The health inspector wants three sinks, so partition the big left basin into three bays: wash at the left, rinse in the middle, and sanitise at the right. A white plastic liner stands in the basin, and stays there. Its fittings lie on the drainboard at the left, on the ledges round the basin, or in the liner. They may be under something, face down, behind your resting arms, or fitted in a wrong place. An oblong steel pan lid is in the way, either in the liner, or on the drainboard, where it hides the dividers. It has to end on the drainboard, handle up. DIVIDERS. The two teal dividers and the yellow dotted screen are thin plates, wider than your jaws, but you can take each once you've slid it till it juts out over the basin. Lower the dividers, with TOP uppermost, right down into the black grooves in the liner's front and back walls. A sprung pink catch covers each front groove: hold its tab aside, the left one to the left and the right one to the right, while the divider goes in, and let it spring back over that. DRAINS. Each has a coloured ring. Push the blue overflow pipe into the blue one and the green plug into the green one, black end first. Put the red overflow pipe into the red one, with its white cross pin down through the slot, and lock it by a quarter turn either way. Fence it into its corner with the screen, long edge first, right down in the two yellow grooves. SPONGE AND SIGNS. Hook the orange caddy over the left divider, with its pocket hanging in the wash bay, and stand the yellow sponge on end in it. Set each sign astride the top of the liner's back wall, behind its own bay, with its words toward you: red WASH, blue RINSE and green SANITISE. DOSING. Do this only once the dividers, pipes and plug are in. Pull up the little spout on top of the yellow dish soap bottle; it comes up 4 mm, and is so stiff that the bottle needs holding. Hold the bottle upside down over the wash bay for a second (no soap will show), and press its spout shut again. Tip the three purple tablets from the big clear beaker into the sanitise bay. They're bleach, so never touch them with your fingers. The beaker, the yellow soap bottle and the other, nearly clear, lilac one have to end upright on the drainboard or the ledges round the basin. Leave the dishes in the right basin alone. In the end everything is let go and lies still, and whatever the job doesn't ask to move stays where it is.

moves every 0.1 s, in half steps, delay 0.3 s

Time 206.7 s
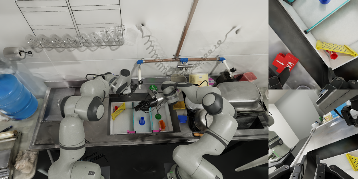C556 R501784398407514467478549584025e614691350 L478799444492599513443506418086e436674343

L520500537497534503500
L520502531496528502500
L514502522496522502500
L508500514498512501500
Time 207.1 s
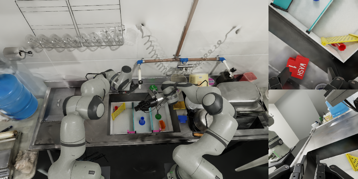C556 R501784398407514467478549584025e614691350 L482798451493599513422503437086e435680347

L508500509500510500500
L508500509498512501500
L509500516498512501500
L506500515498512501500
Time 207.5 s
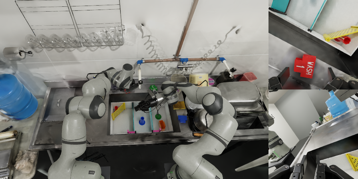C556 R501784398407514467478549584025e614691350 L484799455494599513414501449086e436685350

L510500513498512501500
L509500511498512501500
L506500508498508501500
hold
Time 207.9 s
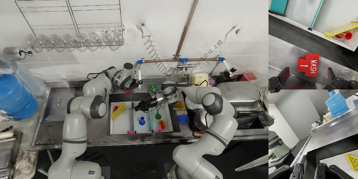C556 R501784398407514467478549584025e614691350 L486799458494599513409500458086e437688351

hold
hold
hold
L499520503
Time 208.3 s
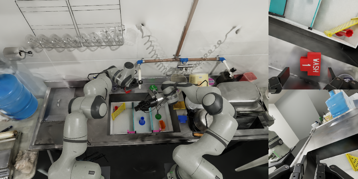C556 R501784398407514467478549584025e614691350 L487799459494599513408500461086e437690352

L498536505
L499542507502502499500
L501520508
L500510504
L499514503500502500500
L499522503
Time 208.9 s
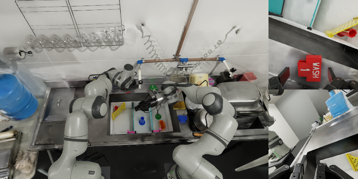C556 R501784398407514467478549584025e614691350 L487805460495599513408500462086e437693353

L501518506
L501512506
L500512504
L499516503
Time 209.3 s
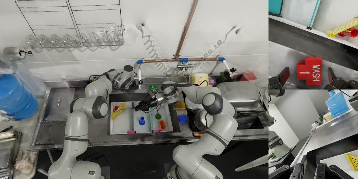C556 R501784398407514467478549584025e614691350 L486808460495599512407500462086e437695354

L500512504
L500504504
hold
hold
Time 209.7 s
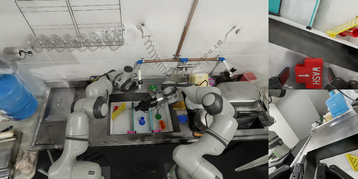C556 R501784398407514467478549584025e614691350 L486811461495599512407500462086e438697355

hold
hold
hold
hold
hold
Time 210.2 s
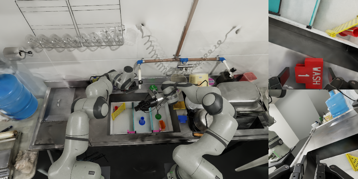C556 R501784398407514467478549584025e614691350 L486811461495599513407500462086e438698355

L502498499500502500460
L502498499500502500460
L500500500500500500460
L499502498500500500460
L499502498500500500460
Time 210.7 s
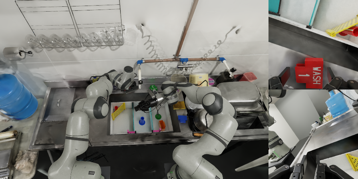C556 R501784398407514467478549584025e614691350 L486811461495599513407500463078e438698355

L502502499500500500460
L502502499500500500460
L502502499500500500460
R500500500500500500540 L501472497
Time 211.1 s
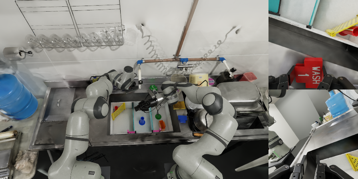C556 R501784398407514467478549584025e614691350 L486811461495599513407500463060e438697355

R500500500500500500540 L500442496
R500500500500500500540 L498444496
R500500500500500500540 L493470473496484495490
R500500500500500500540 L494494450495468489490
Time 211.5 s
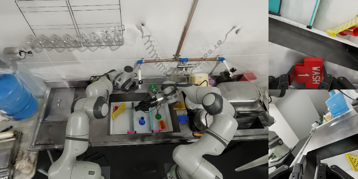C556 R501784398407514467478549584036e614691350 L487806461495599514407501463060e437695354

R500500500500500500534 L491492439496464486490
R500500500500500500525 L491486439497466488490
R500500500500500500516 L494500440495466489490
R500500500500500500508 L497504441496464486490
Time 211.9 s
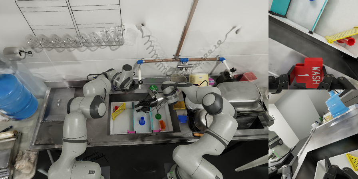C556 R501784398407514467478549584067e614691350 L486803454498599510414504448060e435688351

L495498441496464486490
L491496439497466488490
L494498440495466489490
L497500441497466488490
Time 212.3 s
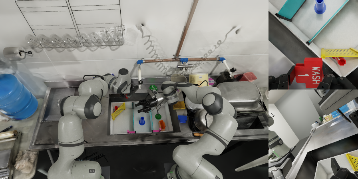C556 R501784398407514467478549584087e614691350 L485803442504600507432508427060e432678346

L493498442497466488490
L492498440496464486490
L494496444495464487490
L494496450495466487490
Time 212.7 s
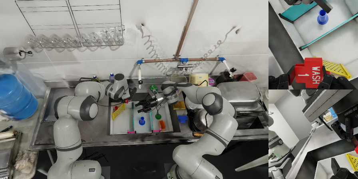C556 R501784398407514467478549584087e614691350 L483803427512599506459511410060e429669340

L493496457494468485490
L492498460494468485490
L489498468491468484490
L493496473489468483490
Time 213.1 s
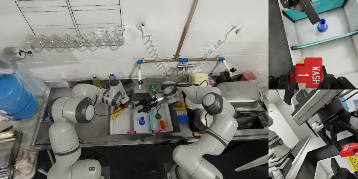C556 R501784398407514467478549584087e614691350 L481804418519598506482509402060e427664335

L490494481486470482490
L486496487486470482490
R495492487488508492500 L488496492485470480490
R486484473477514482500 L491498495485472480490
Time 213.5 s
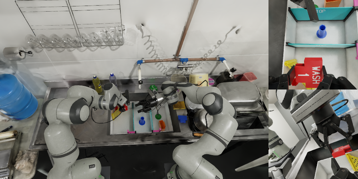C556 R501784398407514467478549584087e613690350 L478804410530595504512500401060e420662333

R483476459476516475500 L488496498485474480490
R484474461476518475500 L489494500485474480490
R486478467475520476500 L489494500484472478490
R488480466474518479500 L489496500484472478490
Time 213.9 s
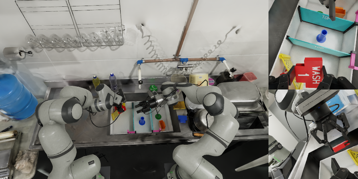C556 R499783394406519471488560579087e612685347 L475804409540592502531488406060e413663333

R483478470475518478500 L487496499485474480490
R480478474475518478500 L487494499485474480490
R475482478475520478500 L487492501485472480490
R473482483474522480500 L487492501485470480490
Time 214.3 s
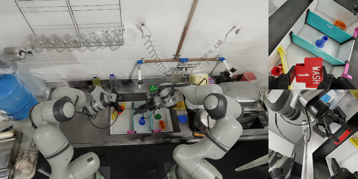C556 R495778387407532480512576564087e605668338 L471804408554584501550469419060e403666333

R470486491475522482500 L485492500486470482490
R466488493475522482500 L484490498486470482490
R462488503475524482500 L482490499485470485490
R459490506478524483500 L482490499486470487490
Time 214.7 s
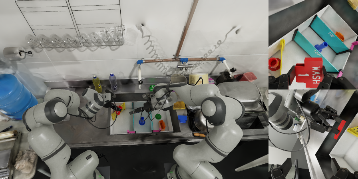C556 R490774383411543487533583545087e596658331 L467804408564576505561453437060e395669331

R455492512478526483500 L482488499486470487490
R454494520476528484500 L480488498486468487490
R452494520477526486500 L475488498484468487490
R453494522479526485500 L478488499485468489490
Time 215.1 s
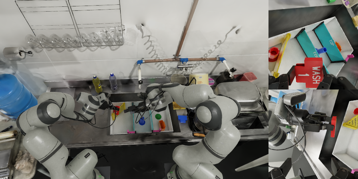C556 R483772385414551494548584525087e588654327 L463803407569571511568441456060e389670329

R457498522478526483500e457500501 L480486500485468489490
R457500522475526482500 L480488498485468489490
R459502522474524480500 L477488497486470488490
R463506525476522480500 L475486498486468488490
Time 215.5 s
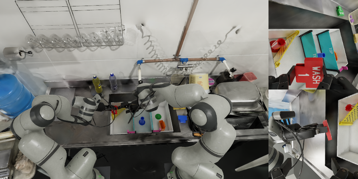C556 R473771389420560501560580500087e580653327 L458801406571567519570431482060e384670325

R466510523476520480500 L476486499485468489490
R468514522474520479500 L478486499485468491490e491490480
R471516523473518477500 L478488499485468491490
R473518524473516477500 L477486497485468491490
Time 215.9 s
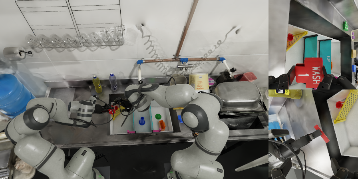C556 R464772394429571502568569474087e571654328 L452800405571565529565425509060e380669320

R476520525473516477500 L475486498485468489490
R478524525472514475500 L474486500485468489490
R478524525472514475500 L487490501493484494490
R476522525474514474500 L500492504
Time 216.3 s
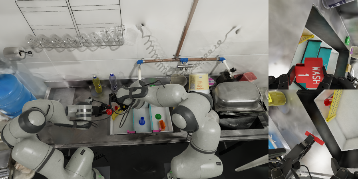C556 R458774398442581496572550452087e561657330 L447798404567564537554423534060e378668316

R480520524475512478500 L502494506
R483518520479510481500 L502494506
R487514516483510485500 L502494506
R493510509492506491500 L502496504
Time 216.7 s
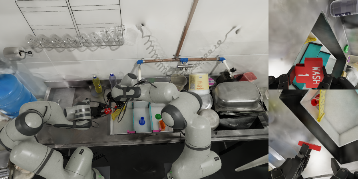C556 R454779402456588485573526437087e553663335 L444798403565564541548424544060e376667314

R493508505492504492500
R496510506490504491500
R492512512490504491500
R490512513490506491500
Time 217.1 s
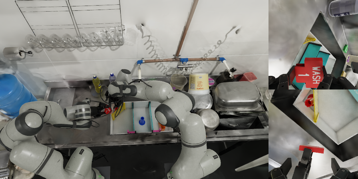C556 R451781405463590478570512430087e548670339 L445797404565564541548423543060e376667314

R492510508489506489500
R494506507492504492500
R498504505
R503504501
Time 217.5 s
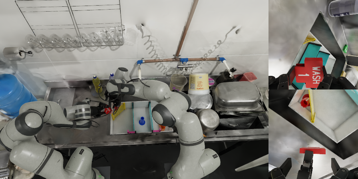C556 R449782406467590472568502427087e545674341 L445797404565564541548423543060e376667314

R504504498
R504504498
R504504498
hold
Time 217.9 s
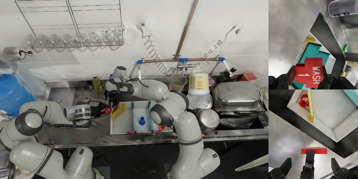C556 R449783407468590471568500426087e544676342 L445797404565564541548423543060e376667314

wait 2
R495518493
R493534488
R489540485501500502500
R492522492
R494510496
